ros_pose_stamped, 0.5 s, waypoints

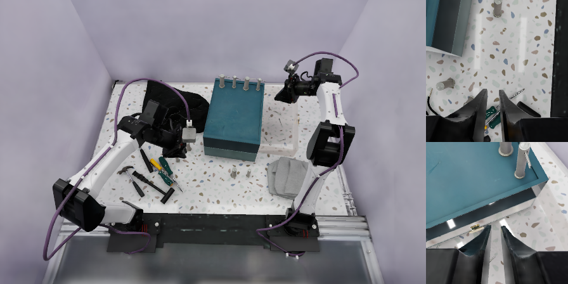R 489 -263 207, 40 80 -46, 87 -48 -8, 13. L 217 106 203, 3 -72 -70, -100 -5 1, 13. Camera -184 -15 979, 50 2 -87, 2 -100 -1
right_pose: {position: {x: 0.4885, y: -0.2629, z: 0.2074}, orientation: {x: -0.745, y: -0.415, z: -0.430, w: 0.295}}
right_gripper: {position: 0.0133}
left_pose: {position: {x: 0.2174, y: 0.1062, z: 0.2025}, orientation: {x: 0.669, y: -0.633, z: 0.280, w: 0.272}}
left_gripper: {position: 0.0132}

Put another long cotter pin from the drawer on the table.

right_pose: {position: {x: 0.3674, y: -0.2527, z: 0.1592}, orientation: {x: -0.900, y: -0.300, z: -0.270, w: 0.163}}
right_gripper: {position: 0.0127}
left_gripper: {position: 0.0130}
